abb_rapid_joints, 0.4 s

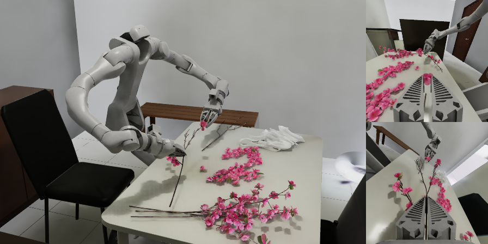R joints -109 -64 22 -83 20 55 58, 364 -306 118, 38 79 -48, 80 -2 60, 4. L joints 56 69 38 -109 -44 -1 -59, 364 27 140, -5 -93 -37, -100 4 3, 22. Camera 874 -1733 823, -32 88 -34, 94 34 0
T_ROB_R: MoveAbsJ [-109.2,-64.1,21.8,-83.1,20.1,54.6,58.3], vmax, fine, tool0;
T_ROB_R: g_MoveTo 3.7;
T_ROB_L: MoveAbsJ [56.0,69.4,38.2,-108.7,-44.5,-1.5,-58.7], vmax, fine, tool0;
T_ROB_L: g_MoveTo 22.2;

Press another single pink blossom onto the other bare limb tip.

T_ROB_R: MoveAbsJ [-106.1,-64.5,18.3,-77.9,20.8,60.3,56.4], vmax, fine, tool0;
T_ROB_R: g_MoveTo 0.0;
T_ROB_L: MoveAbsJ [68.5,70.4,34.5,-110.4,-46.7,-11.7,-57.0], vmax, fine, tool0;
T_ROB_L: g_MoveTo 0.0;
